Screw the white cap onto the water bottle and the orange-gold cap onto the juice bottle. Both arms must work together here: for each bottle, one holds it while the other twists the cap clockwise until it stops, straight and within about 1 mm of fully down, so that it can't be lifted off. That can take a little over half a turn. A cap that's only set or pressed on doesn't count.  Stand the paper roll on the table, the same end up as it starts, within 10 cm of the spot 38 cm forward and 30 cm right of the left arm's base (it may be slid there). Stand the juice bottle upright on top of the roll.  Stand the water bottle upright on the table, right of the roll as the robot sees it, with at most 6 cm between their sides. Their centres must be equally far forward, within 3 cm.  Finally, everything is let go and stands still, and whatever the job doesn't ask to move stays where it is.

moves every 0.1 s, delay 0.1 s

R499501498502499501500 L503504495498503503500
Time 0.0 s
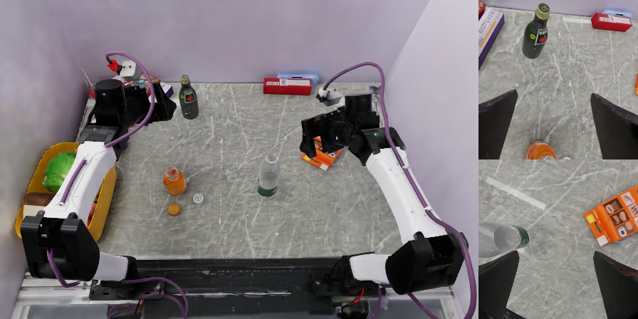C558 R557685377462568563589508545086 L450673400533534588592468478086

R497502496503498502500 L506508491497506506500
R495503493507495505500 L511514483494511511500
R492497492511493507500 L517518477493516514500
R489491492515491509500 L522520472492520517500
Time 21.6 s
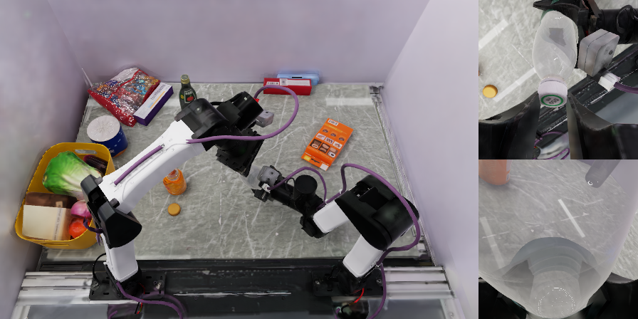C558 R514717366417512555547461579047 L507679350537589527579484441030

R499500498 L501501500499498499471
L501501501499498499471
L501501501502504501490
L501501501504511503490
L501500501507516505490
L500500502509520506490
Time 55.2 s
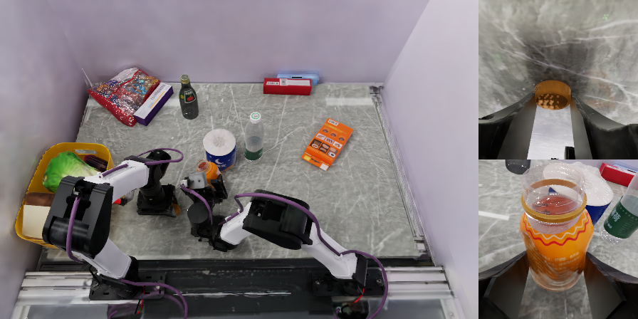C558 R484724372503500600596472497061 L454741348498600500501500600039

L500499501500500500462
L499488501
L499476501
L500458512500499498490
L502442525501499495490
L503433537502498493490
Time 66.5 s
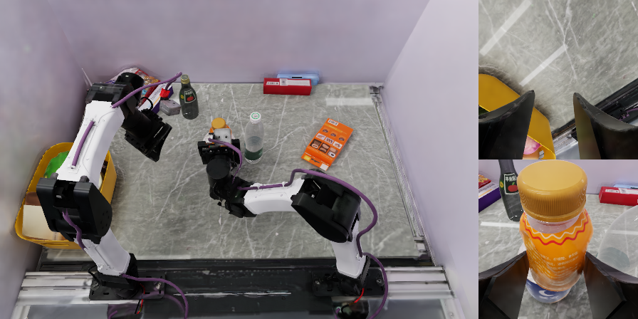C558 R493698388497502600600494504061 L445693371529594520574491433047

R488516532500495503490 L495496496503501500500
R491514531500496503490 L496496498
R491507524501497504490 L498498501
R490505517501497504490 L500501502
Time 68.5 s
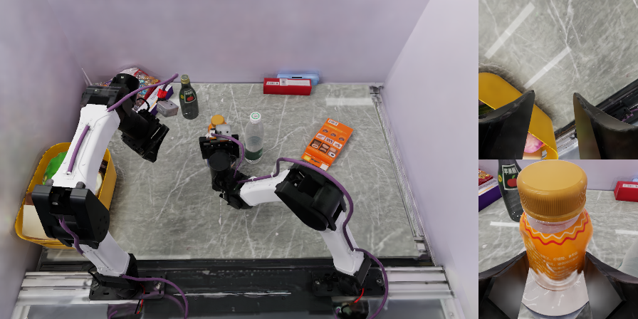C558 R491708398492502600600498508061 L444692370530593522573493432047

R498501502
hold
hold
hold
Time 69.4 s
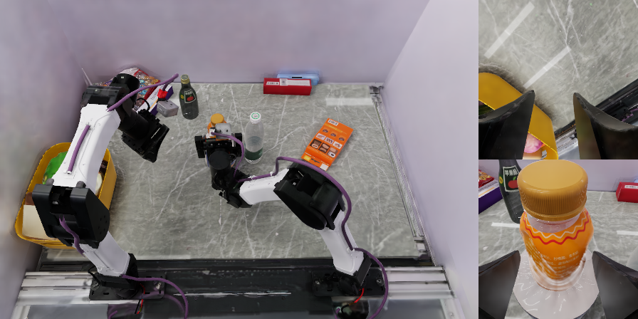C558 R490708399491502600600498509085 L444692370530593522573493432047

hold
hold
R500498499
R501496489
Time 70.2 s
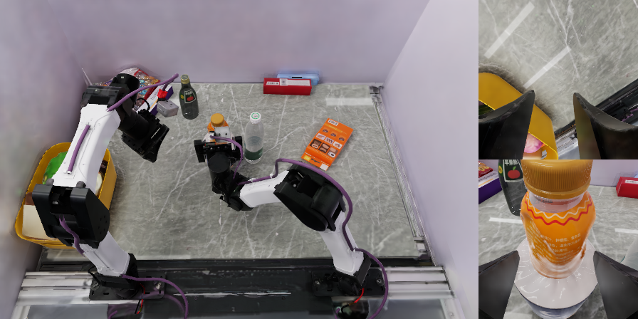C558 R490711395490505599599495510086 L444692370530593522573493432047

R507481468502502503500
R510484477502503503500
R510487481502504503500
R510489483502503503500
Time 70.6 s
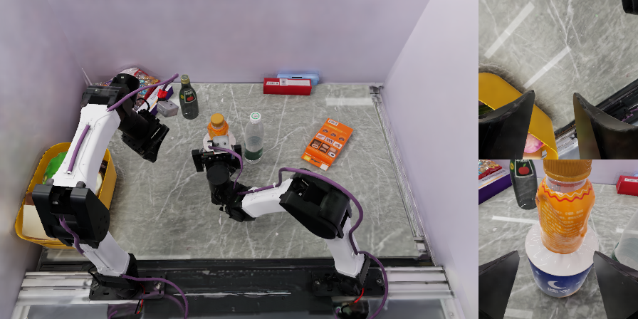C558 R490708388489504599599495511086 L444692370530593522573493432047

R509490483502503503500
R508489483502502503500
R508487484502502503500
R508487484502502503500
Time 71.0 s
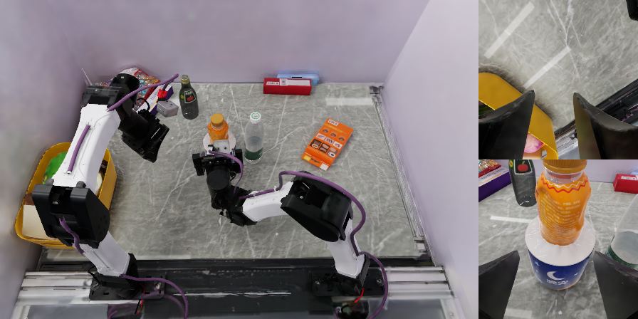C558 R490708384490504599599495510086 L444692370530593522573493432047

R508487486502502503500
R508489488501502503500
R507490491501502502500
R507492493501502502500
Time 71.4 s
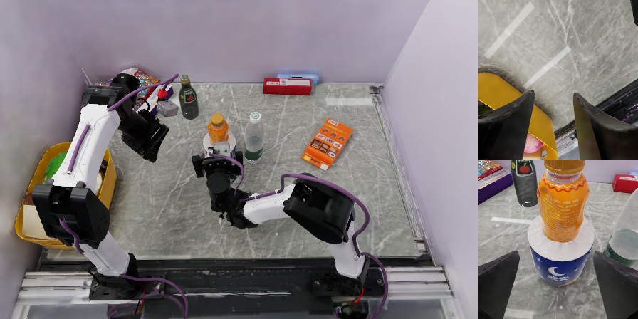C558 R490706382490503599599496510086 L444692370530593522573493432047

R507493493
R507494493
R507494493
R506494494
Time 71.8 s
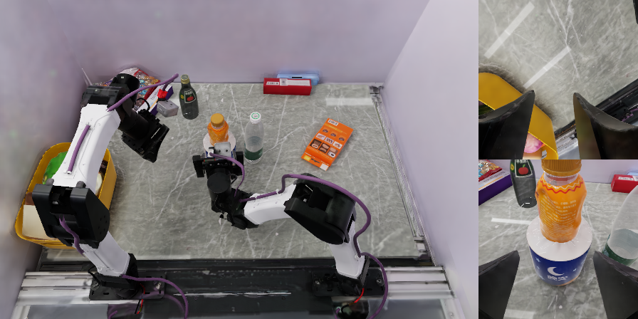C558 R491706381491503600600496509086 L444692370530593522573493432047

R503495496
R502497499
hold
hold
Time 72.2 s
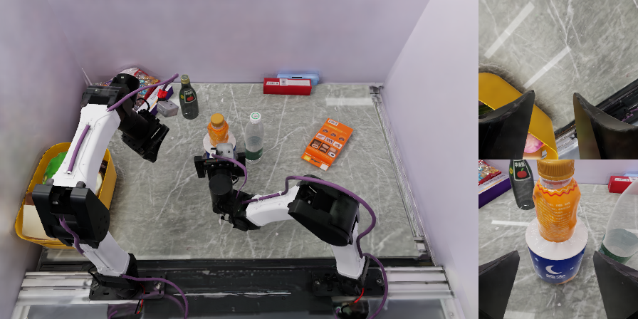C558 R492704380492502600600497508086 L444692370530593522573493432047

hold
hold
hold
hold
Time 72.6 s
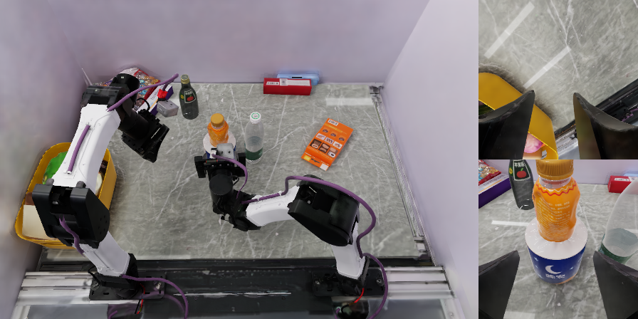C558 R492704380492502600600498508086 L444692370530593522573493432047

hold
hold
hold
hold
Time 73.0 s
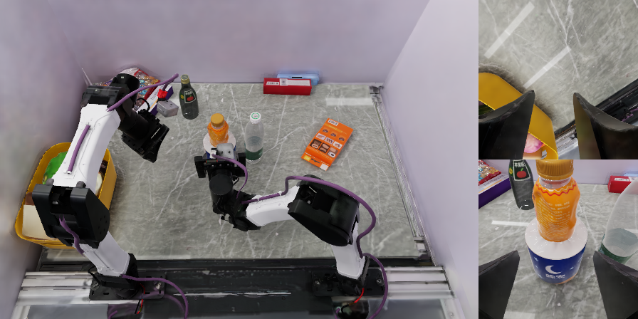C558 R492704380492502600600498508086 L444692370530593522573493432047

hold
hold
hold
hold
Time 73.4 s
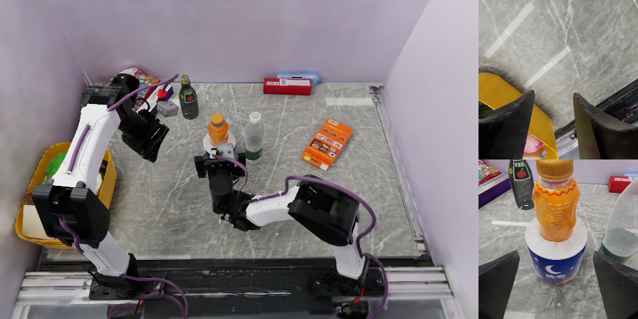C558 R492704380492502600600498508086 L444692370530593522573493432047

done
